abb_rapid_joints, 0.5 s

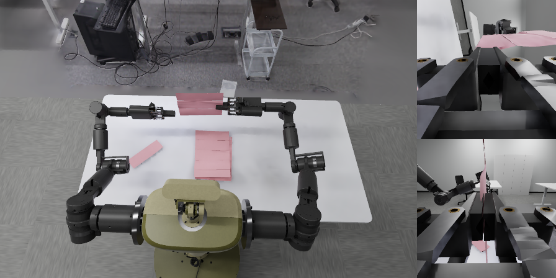R joints -35 72 69 -50 118 88 -81, 541 -85 413, -3 100 1, 100 3 2, 1. L joints -133 -88 85 -70 -89 94 -15, 532 144 344, 2 -100 -2, -12 -2 99, 0. Camera -142 -41 1379, 46 0 -89, 4 -100 2
T_ROB_R: MoveAbsJ [-34.8,71.8,68.8,-49.7,118.3,88.0,-80.6], vmax, fine, tool0;
T_ROB_R: g_MoveTo 1.0;
T_ROB_L: MoveAbsJ [-132.7,-88.0,85.2,-69.6,-88.7,94.3,-15.5], vmax, fine, tool0;
T_ROB_L: g_MoveTo 0.0;

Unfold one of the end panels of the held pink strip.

T_ROB_R: MoveAbsJ [-36.5,71.3,68.8,-51.8,118.5,87.1,-80.1], vmax, fine, tool0;
T_ROB_R: g_MoveTo 0.0;
T_ROB_L: MoveAbsJ [-131.1,-88.1,85.0,-71.6,-88.8,94.5,-14.6], vmax, fine, tool0;
